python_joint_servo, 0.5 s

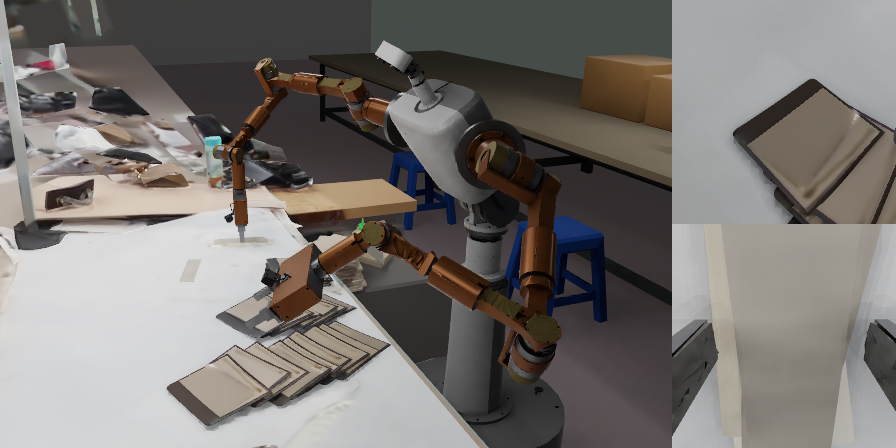R joints 2 7 4 -103 82 61 50, 604 -573 29, 0 0 -100, -19 -98 0, 52. L joints 25 36 -66 -115 -43 61 -38, 791 404 253, 71 -38 -59, -39 -91 12, 84. Base. Head -8 57. Camera 1063 1572 862, -33 -88 -34, -94 35 0
right.servo_j([0.040, 0.128, 0.072, -1.795, 1.426, 1.066, 0.869])
right.gripper.move(0.052)
left.servo_j([0.440, 0.626, -1.148, -2.011, -0.742, 1.057, -0.667])
left.gripper.move(0.084)
base.move(0.000, 0.000, 0.000)
head.move(-0.131, 0.999)

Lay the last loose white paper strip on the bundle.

right.servo_j([0.057, 0.113, 0.076, -1.811, 1.435, 1.092, 0.869])
left.gripper.move(0.083)
base.move(0.000, 0.000, 0.001)
head.move(-0.130, 0.998)
